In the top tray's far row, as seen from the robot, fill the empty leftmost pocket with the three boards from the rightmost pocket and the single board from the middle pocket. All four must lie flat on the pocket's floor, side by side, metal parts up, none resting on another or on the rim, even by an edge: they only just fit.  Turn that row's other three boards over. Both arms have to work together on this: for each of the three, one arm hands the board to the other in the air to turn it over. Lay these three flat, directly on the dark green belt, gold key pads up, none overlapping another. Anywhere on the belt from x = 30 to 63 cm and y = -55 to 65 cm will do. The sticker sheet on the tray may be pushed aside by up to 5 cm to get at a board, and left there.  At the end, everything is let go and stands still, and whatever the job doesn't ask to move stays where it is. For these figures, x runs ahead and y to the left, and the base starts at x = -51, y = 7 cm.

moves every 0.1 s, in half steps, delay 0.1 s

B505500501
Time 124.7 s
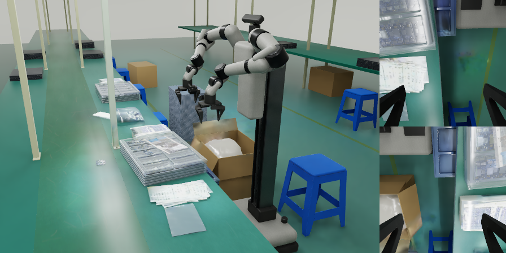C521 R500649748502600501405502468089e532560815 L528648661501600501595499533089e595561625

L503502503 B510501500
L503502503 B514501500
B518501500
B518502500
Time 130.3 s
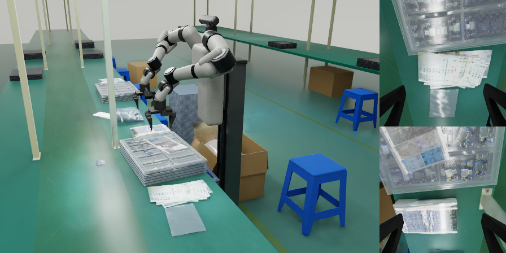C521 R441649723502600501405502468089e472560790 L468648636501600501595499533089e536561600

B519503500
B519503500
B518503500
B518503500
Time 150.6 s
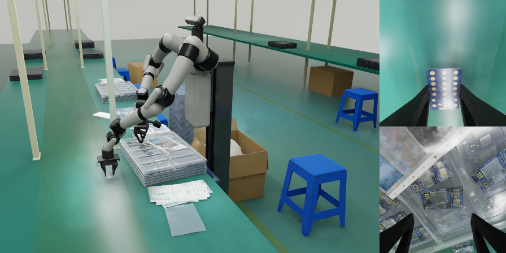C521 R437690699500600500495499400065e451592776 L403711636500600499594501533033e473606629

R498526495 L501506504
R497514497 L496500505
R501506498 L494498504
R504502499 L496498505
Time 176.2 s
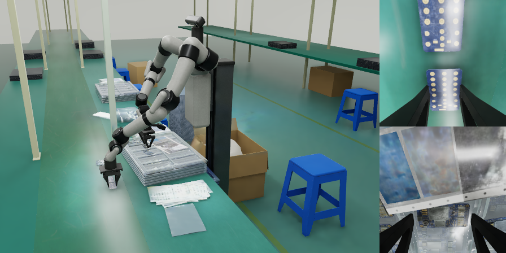C521 R442697701500600500542500409066e453600774 L410715619500600499594500533033e479607622

R498506499
R500506500
R500504500
R500504500
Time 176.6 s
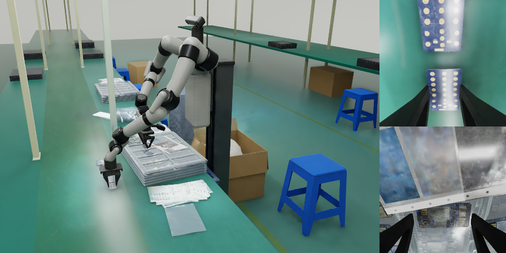C521 R442698701500600500542500409066e453600774 L410715619500600499594500533033e479607622

R500504500
hold
hold
hold
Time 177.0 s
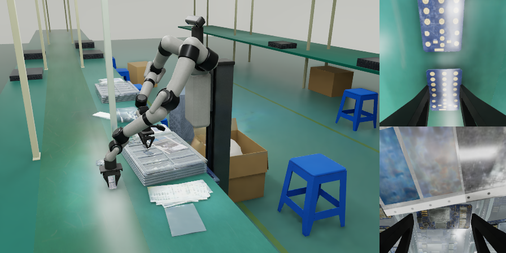C521 R442698701500600501542501409066e453600774 L410715619500600499594500533033e479607622

hold
R500502500498500499488 L500500500500500500517
R500500500500500500488 L500500500500500500517
R500500500501500498494 L500500500500500500512
R502500501501500498495
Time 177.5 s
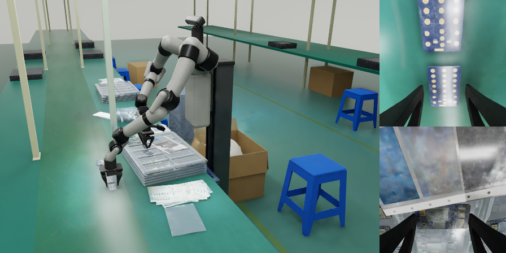C521 R442698700500600500542500409059e453601774 L410715619500600499594500533049e479607622

R500500500500500500495
R500500500500500500495
R502500501500500500505
R492492497 L500486500
R483484494 L500470500
R480466491 L504458501509500503500
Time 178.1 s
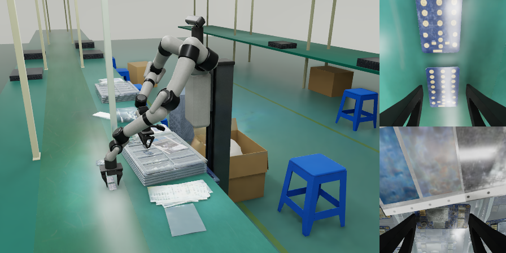C521 R442698700501600500542500409059e453600774 L410714620500600500595500532049e480607620

R474450489 L503448492516500508500
R479450480486506493500 L515434486528500510500
R483458475474514483500 L524426491538500511500
R482462473465520473500 L530414498548498514500
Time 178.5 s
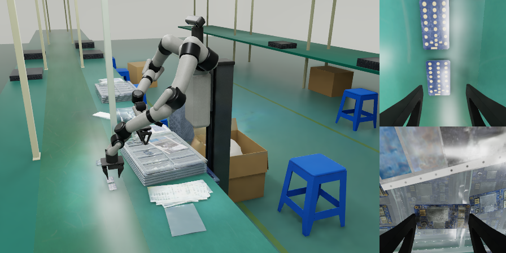C521 R439690696505600493539491408059e451597774 L412704622494598516595500532049e488602610

R484462467458524469500 L532406507554498514500
R483462464456526468500 L535418527558494503500
R491466465455524465500 L545440543558490490500
R494466462455524464500 L544446562560490487500
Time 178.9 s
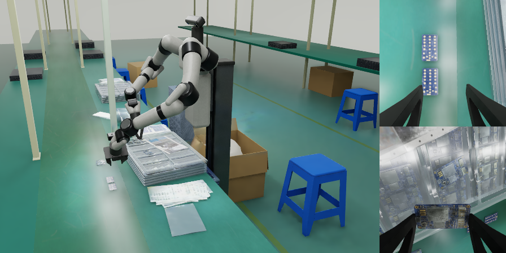C521 R435681687524587457514452413059e452596776 L418685626486582555592490537049e501596599

R490466461455526465500 L539442572561492489500
R492462457453524465500 L539442572563492490500
R494462456453524465500 L540442569561492489500
R490462456453524465500 L540444569561492489500
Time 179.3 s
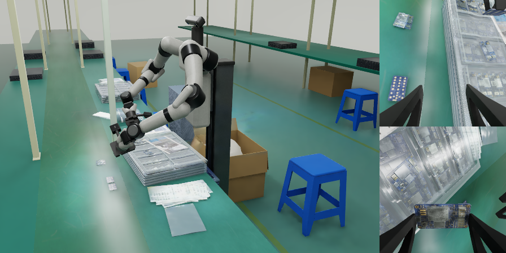C521 R433674680532564430489430430059e453601776 L424675639486556582589471535049e507597597

R490460454453524465500 L537442570561492489500
R490460456453524465500 L529452565556492492500
R492460457454524467500 L520462560549492492500
R491468465463520472500 L505472559542494493500
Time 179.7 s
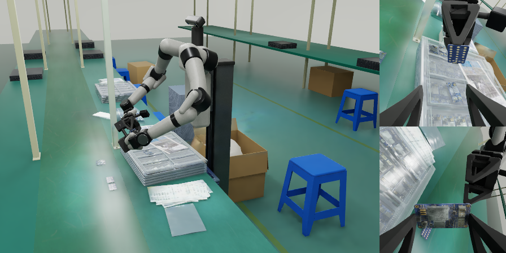C521 R430666671528526407457417464059e456610771 L430665653482518597583450525049e512603598

R493472470468516476500 L497478558539496497500
R493478478477512486500 L493484546530498498500
R494484485484508490500 L495492528520498498500
R496488492491504495500 L492492525511498499500
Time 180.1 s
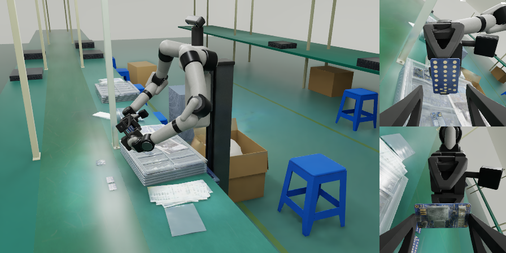C521 R429663667522509403445419480059e458616768 L430663662480499598581444516049e513609601

R496492499 L491492526
R498494499 L493492527
R498494499 L496494524
R497494501 L500494517
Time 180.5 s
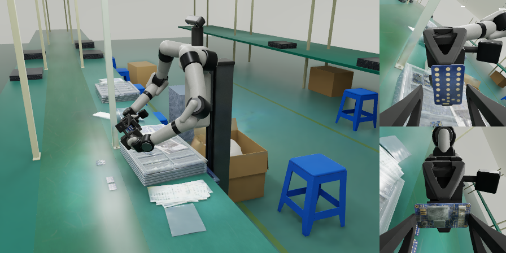C521 R429662666521506402444419482059e458617767 L428662666478497598581443516049e512611603

R497496501 L502494511
R497496501 L502496505
L502496505
L502496505
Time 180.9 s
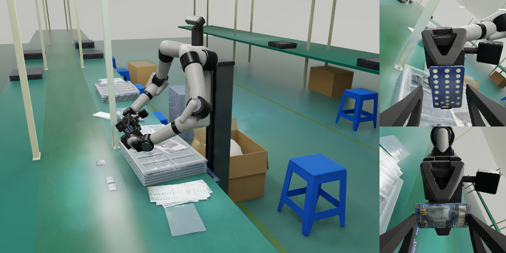C521 R428662666521506402444419483059e458617767 L428662667478496598581443516049e512611603

L502496505
L502496505
L503498503
hold
hold
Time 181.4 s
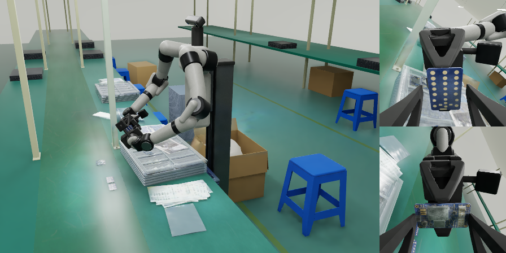C521 R428662666521506402443419483059e458617767 L428662667479496598581443515049e512611603

hold
L500500500500500500480
L500500500500500500480
L500500500500500500489
hold
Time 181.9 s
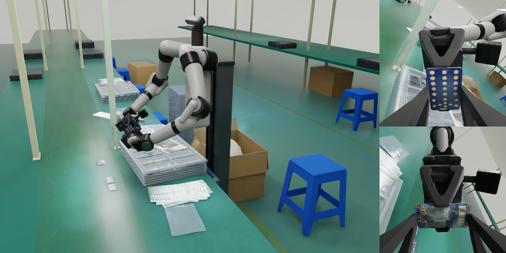C521 R428662666521506402443419483059e458617767 L428661668479496598581443515033e512611603

hold
hold
L500500500500500500506
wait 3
R501500498500500500514
R501500498500500500506
hold
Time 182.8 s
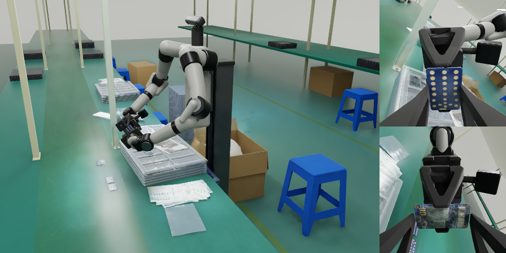C521 R428661666521505402444419484065e458617767 L428662668479496598581443515033e512611603

hold
hold
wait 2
R497502516 L503500486
R494502530 L504502470
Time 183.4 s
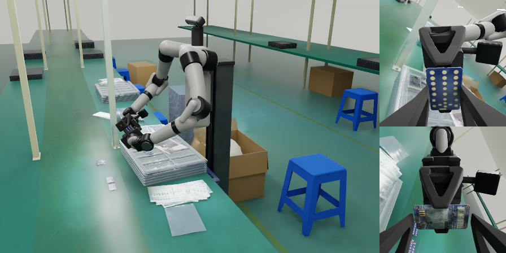C521 R428661666521505402444419484065e458617768 L428662667479496598581443515033e512611603

R491508537510494508500 L502510452486504504500
R491516537521490513500 L494518437473504505500
R492524542534482524500 L487526420457508508500
R492528548540478531500 L480528404447510512500
